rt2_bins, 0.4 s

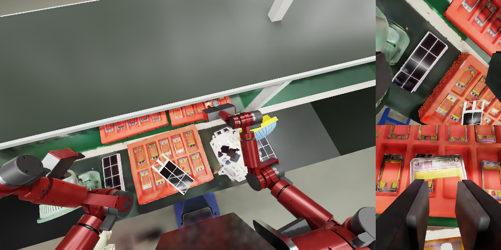R 586 -234 134, 62 1 -78, 2 -100 0, 20. L 419 430 299, 27 1 -96, 64 -75 17, 78. Camera 275 -8 904, 30 -8 -95, -25 -97 0

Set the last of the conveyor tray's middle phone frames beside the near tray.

0 121 129 134 128 127 131 163 128 128 128 128 128 128 1
